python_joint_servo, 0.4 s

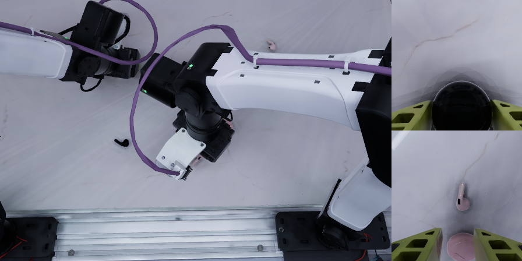R joints 57 95 62 -57 1 -82, 155 -72 60, -1 -1 -100, 64 77 -1, 29. L joints -31 109 54 0 -10 -14, 390 111 16, 57 -12 -81, -21 -98 0, 50. Camera -98 -51 706, 41 -1 -91, -2 -100 0
right.servo_j([0.999, 1.665, 1.084, -0.998, 0.010, -1.436])
right.gripper.move(0.029)
left.servo_j([-0.533, 1.900, 0.951, -0.007, -0.182, -0.250])
left.gripper.move(0.050)

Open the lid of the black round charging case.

right.servo_j([1.015, 1.732, 1.043, -0.890, 0.010, -1.428])
right.gripper.move(0.027)
left.gripper.move(0.008)
